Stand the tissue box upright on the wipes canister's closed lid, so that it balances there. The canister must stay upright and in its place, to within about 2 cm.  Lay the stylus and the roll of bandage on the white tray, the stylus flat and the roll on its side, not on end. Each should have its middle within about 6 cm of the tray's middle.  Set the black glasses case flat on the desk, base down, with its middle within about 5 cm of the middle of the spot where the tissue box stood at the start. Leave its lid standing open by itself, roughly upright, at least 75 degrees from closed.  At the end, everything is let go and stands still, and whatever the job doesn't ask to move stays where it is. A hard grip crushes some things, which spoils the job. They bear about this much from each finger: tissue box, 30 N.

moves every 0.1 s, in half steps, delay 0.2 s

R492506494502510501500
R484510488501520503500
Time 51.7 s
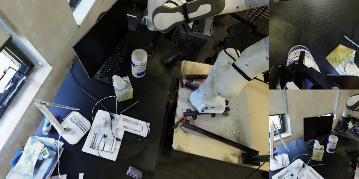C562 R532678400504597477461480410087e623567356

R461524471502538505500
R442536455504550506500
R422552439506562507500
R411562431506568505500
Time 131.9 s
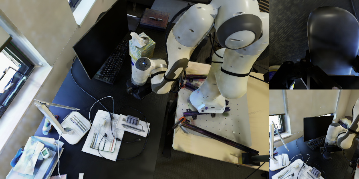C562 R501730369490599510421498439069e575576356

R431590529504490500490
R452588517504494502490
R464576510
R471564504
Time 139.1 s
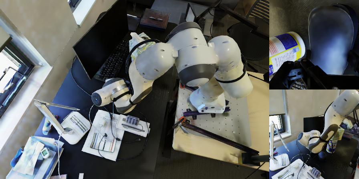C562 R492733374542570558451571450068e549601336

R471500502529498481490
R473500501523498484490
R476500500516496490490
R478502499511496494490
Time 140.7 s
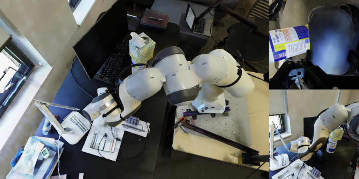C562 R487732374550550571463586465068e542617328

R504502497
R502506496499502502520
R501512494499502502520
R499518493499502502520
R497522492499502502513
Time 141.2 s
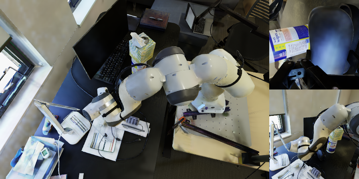C562 R487732374550550571463586465074e542617328

R494526490499502502505
R494528489
R486508478
R480486468
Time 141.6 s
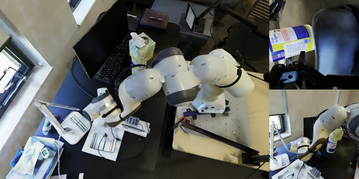C562 R487734373550550571463586465087e541618328

R472456456496502505500
R466432444492500507500
R476420453486500511500
R489412466481500517500
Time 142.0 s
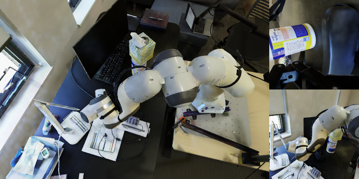C562 R483730369549551571462585465087e542617327

R502418481481502517500
R515430492479502517500
R520454496480500515500
R521472499482500516500
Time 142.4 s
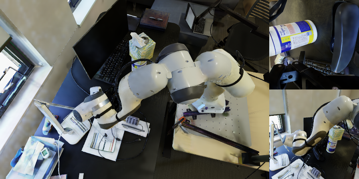C562 R479718365545559567456580460087e545610328

R521488499486500511500
R521498499489500508500
R518504495491500505500
R513508495493500506500
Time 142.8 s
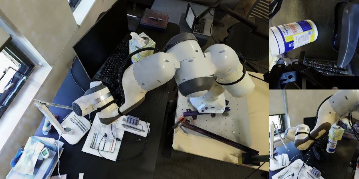C562 R480713366543564564452576456087e549602330

R511508494493500506500
R511506496493500506500
R511502496496502505500
R508498497
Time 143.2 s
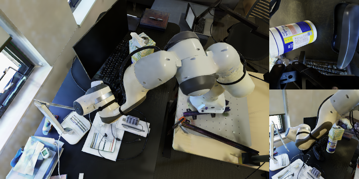C562 R480714366542565563452575454087e550601331

R504498497
hold
R499504497
R499504497
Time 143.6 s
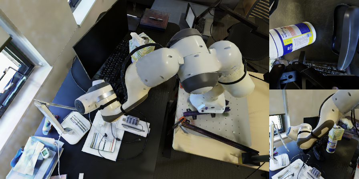C562 R481713366541567562451573453087e551599332

R498504499
hold
hold
hold
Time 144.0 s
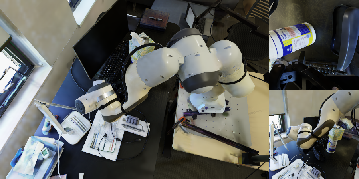C562 R482714365541567562450573454087e551599332

hold
hold
hold
hold
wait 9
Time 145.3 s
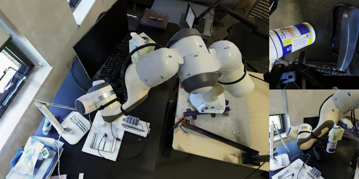C562 R481714365541567562450573454087e551599332

hold
hold
hold
hold
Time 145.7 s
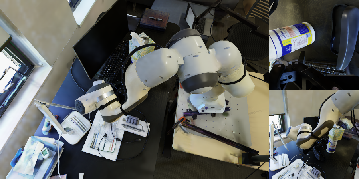C562 R481714365541567562450573454087e551599332

hold
hold
hold
hold
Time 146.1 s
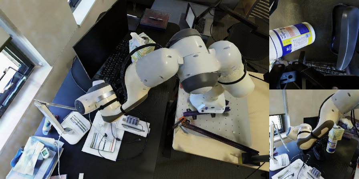C562 R481714365541567562450573454087e551599332

hold
hold
hold
hold
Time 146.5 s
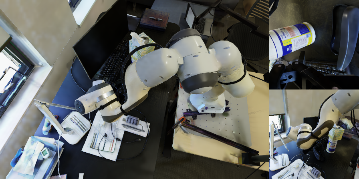C562 R481714365541567562450573454087e551599332

done
